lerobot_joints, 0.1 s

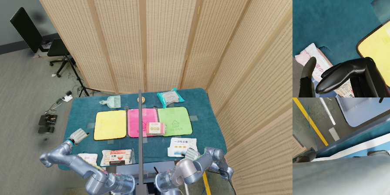R joints 25 -89 -59 -53 -86 108 -30, 193 -362 17, 14 -3 -99, 45 89 4, 104, tips -13 66 140, -17 158 142, -28 81 97, -43 83 85, -57 80 72. L joints -38 -66 45 -54 85 88 -6, 354 481 137, 2 2 -100, 77 -63 0, 100, tips 14 65 141, 19 154 143, 37 80 103, 46 81 82, 59 86 68. Camera -122 -18 1328, 57 -2 -82, -7 -100 -2
{"right_j1.pos": 25.1, "right_j2.pos": -88.9, "right_j3.pos": -58.9, "right_j4.pos": -53.2, "right_j5.pos": -86.1, "right_j6.pos": 108.1, "right_j7.pos": -30.3, "right_grip.pos": 100, "right_thumb_x.pos": -13.0, "right_thumb_y.pos": 66.2, "right_thumb_z.pos": 140.2, "right_index_x.pos": -16.6, "right_index_y.pos": 157.7, "right_index_z.pos": 141.7, "right_middle_x.pos": -28.0, "right_middle_y.pos": 81.2, "right_middle_z.pos": 96.7, "right_ring_x.pos": -43.4, "right_ring_y.pos": 82.9, "right_ring_z.pos": 85.2, "right_little_x.pos": -57.4, "right_little_y.pos": 80.2, "right_little_z.pos": 72.2, "left_j1.pos": -38.0, "left_j2.pos": -65.8, "left_j3.pos": 45.0, "left_j4.pos": -54.2, "left_j5.pos": 84.6, "left_j6.pos": 88.0, "left_j7.pos": -5.5, "left_grip.pos": 97, "left_thumb_x.pos": 14.1, "left_thumb_y.pos": 65.5, "left_thumb_z.pos": 141.4, "left_index_x.pos": 19.1, "left_index_y.pos": 154.3, "left_index_z.pos": 142.5, "left_middle_x.pos": 37.4, "left_middle_y.pos": 80.2, "left_middle_z.pos": 103.0, "left_ring_x.pos": 45.7, "left_ring_y.pos": 81.2, "left_ring_z.pos": 82.0, "left_little_x.pos": 58.9, "left_little_y.pos": 85.8, "left_little_z.pos": 67.7}

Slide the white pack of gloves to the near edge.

{"right_j1.pos": 25.5, "right_j2.pos": -88.8, "right_j3.pos": -59.6, "right_j4.pos": -50.2, "right_j5.pos": -86.7, "right_j6.pos": 107.9, "right_j7.pos": -28.7, "right_grip.pos": 100, "right_thumb_x.pos": -13.1, "right_thumb_y.pos": 66.2, "right_thumb_z.pos": 140.2, "right_index_x.pos": -16.6, "right_index_y.pos": 157.8, "right_index_z.pos": 141.7, "right_middle_x.pos": -28.0, "right_middle_y.pos": 81.2, "right_middle_z.pos": 96.7, "right_ring_x.pos": -43.4, "right_ring_y.pos": 82.9, "right_ring_z.pos": 85.2, "right_little_x.pos": -57.4, "right_little_y.pos": 80.2, "right_little_z.pos": 72.2, "left_j1.pos": -38.0, "left_j2.pos": -65.8, "left_j3.pos": 45.0, "left_j4.pos": -54.2, "left_j5.pos": 84.6, "left_j6.pos": 88.0, "left_j7.pos": -5.5, "left_grip.pos": 100, "left_thumb_x.pos": 14.1, "left_thumb_y.pos": 65.9, "left_thumb_z.pos": 141.2, "left_index_x.pos": 19.2, "left_index_y.pos": 154.0, "left_index_z.pos": 142.6, "left_middle_x.pos": 37.4, "left_middle_y.pos": 80.2, "left_middle_z.pos": 103.0, "left_ring_x.pos": 45.7, "left_ring_y.pos": 81.2, "left_ring_z.pos": 82.0, "left_little_x.pos": 58.9, "left_little_y.pos": 85.8, "left_little_z.pos": 67.7}
